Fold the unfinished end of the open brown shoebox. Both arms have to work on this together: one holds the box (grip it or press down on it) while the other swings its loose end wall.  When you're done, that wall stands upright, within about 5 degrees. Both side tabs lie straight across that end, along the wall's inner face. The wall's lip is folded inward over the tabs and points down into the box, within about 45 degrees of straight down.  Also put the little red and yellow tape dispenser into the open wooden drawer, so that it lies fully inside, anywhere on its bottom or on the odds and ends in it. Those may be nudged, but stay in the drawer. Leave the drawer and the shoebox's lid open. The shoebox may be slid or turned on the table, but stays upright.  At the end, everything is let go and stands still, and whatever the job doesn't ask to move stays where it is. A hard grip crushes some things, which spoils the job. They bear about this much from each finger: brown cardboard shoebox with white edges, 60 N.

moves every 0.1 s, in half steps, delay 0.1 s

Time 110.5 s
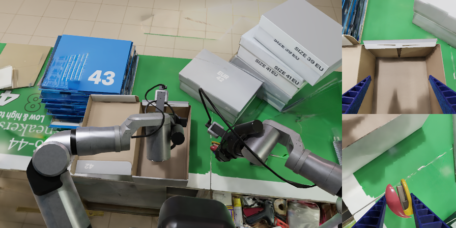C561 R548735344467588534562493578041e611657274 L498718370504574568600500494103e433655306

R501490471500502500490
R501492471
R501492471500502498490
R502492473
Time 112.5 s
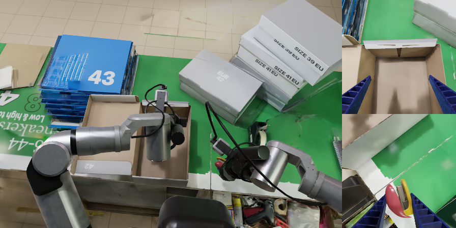C561 R550731327470589535566493575041e617655262 L498718370504574568600500494103e433655306

R498494490500502500490
R499494492
R499494492
R499496494
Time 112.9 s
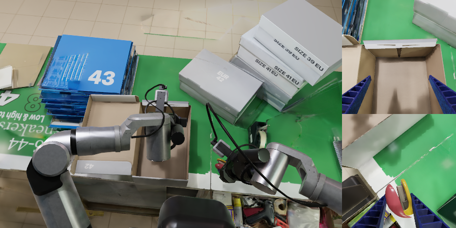C561 R550731325470589535567493574041e617655261 L498718370504574568600500494103e433655306

R498496498
R498498498
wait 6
R509500503e503502495
R529500505502504500490e511506482
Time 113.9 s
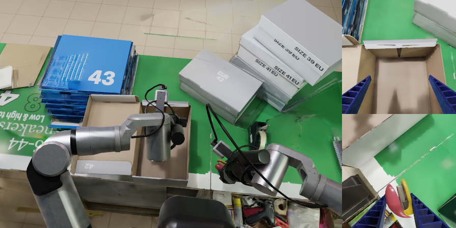C561 R550730325470589535566493575041e618655259 L498718370504574568600500494103e433655306

R560502508502510500490e520514464
R589508509502514498490e528522449
R614514505502518498490e531530434
R632520492502520498490e532536415
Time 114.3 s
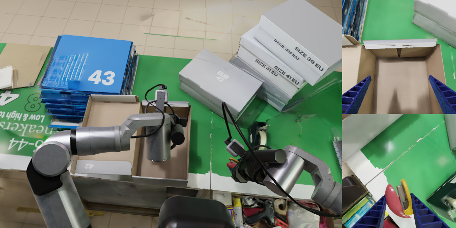C561 R564731327473588539571491570041e622658252 L498718370504574568600500494103e433655306

R646528475500522498490e528540404
R651534458498522498490e519542395
R652544439496524499490e509548389
R643550421496524501490e497550387
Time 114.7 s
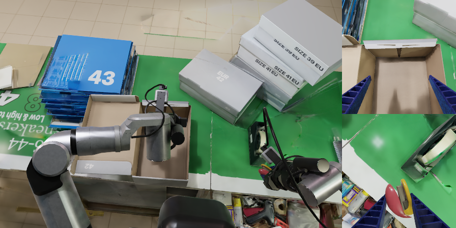C561 R598737318482588543582489557041e626668228 L498718370504574568600500494103e433655306

R629554403494524501490e485548387
R613558391492522501490e474544393
R591558389492520503490e467540404
R572556390492518503490e461536413
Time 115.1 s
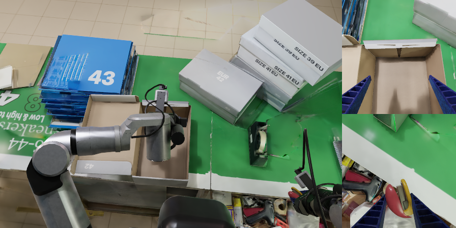C561 R621748297487590542589491545041e622677207 L498718370504574568600500494103e433655306

R553552398493516505490e461532428
R536544413495514505490e464526443
R523532435494510503490e471518458
R512520461496506503490e484510478
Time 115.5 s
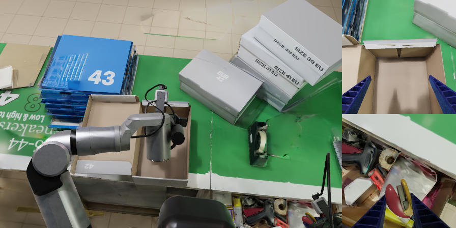C561 R630757280489591540593495537041e616683194 L498718370504574568600500494103e433655306

R504508485e492502491
R501504494
hold
hold
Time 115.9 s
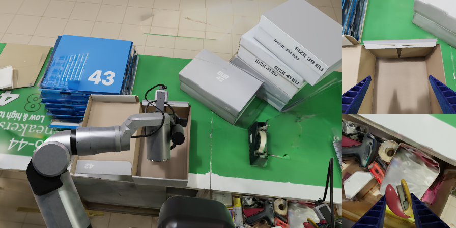C561 R630758278489591539593496536041e615684193 L498718370504574568600500494103e433655306

hold
R502526500e503498504
R502572500e508494511
R499582494e511492514
R496546490e505496507
R499512496
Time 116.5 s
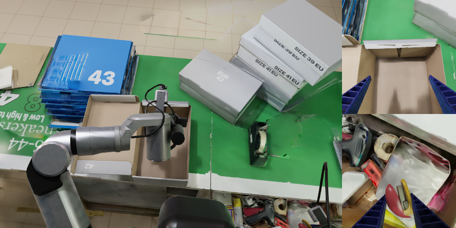C561 R630770278488591540593497535041e616683194 L498718370504574568600500494103e433655306

hold
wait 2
R502504500
R502508500
R500510500
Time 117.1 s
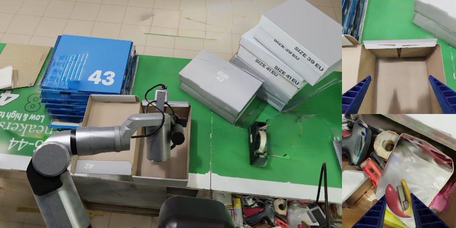C561 R630771278489591539593496535041e616683194 L498718370504574568600500494103e433655306

R500506500
R500506500
R500508502
R500508500
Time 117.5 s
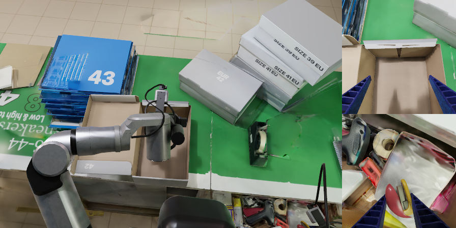C561 R630772278489591539593496535041e616683194 L498718370504574568600500494103e433655306

R500506500
R502506500
R502508500
R500510500
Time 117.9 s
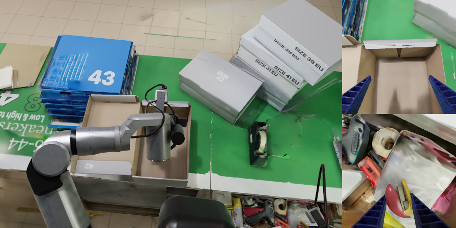C561 R630773277489591539593496535041e616684195 L498718370504574568600500494103e433655306

R500506502
R500506502
R500508500
R500510498
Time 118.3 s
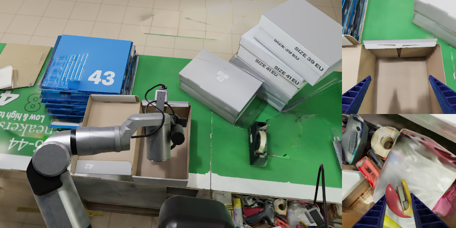C561 R630775278489591540593496535041e617684195 L498718370504574568600500494103e433655306

R500508500
R500500500
R500500500
hold
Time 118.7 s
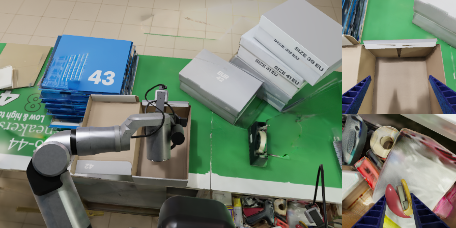C561 R630775278489591540593496536041e617684195 L498718370504574568600500494103e433655306

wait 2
R500502498500500500520
R500502500500500502520
R500484500500500502522
R500468500500500500509
R504434499
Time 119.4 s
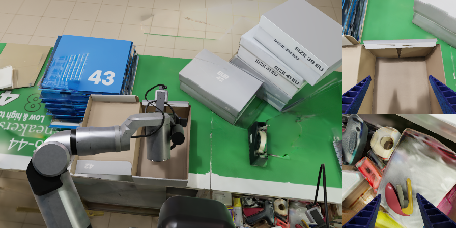C561 R631772278488591539593497535065e616683195 L498718370504574568600500494103e433655306

R503408495
R510396496
R508398497
R506440499
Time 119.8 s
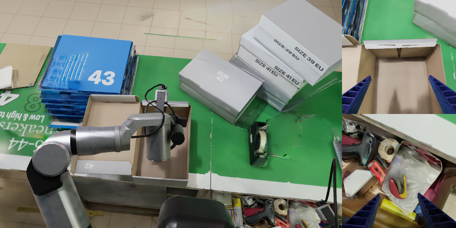C561 R631755277488591539593497536066e614680193 L498718370504574568600500494103e433655306

R506482501
hold
hold
hold
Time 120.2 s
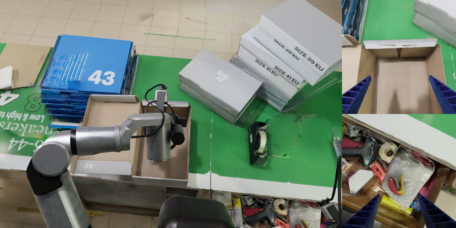C561 R632751277488591540593496536066e614679192 L498718370504574568600500494103e433655306

hold
hold
hold
hold
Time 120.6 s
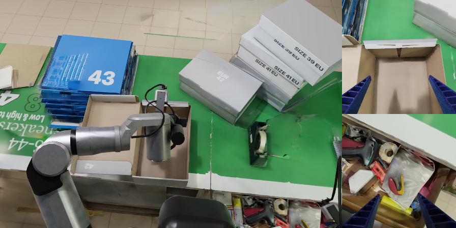C561 R632751277488591540593497536066e614679192 L498718370504574568600500494103e433655306

hold
hold
hold
hold
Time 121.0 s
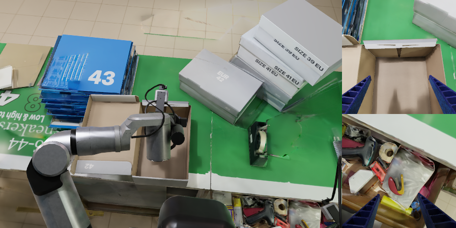C561 R632750277488591540593497536066e614679192 L498718370504574568600500494103e433655306

hold
hold
hold
hold
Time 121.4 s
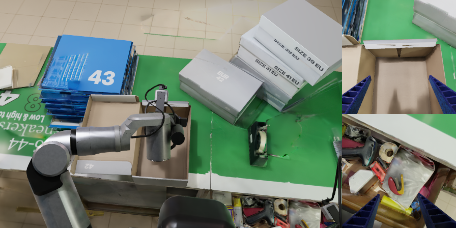C561 R632750277488591540593497536066e614679192 L498718370504574568600500494103e433655306

done
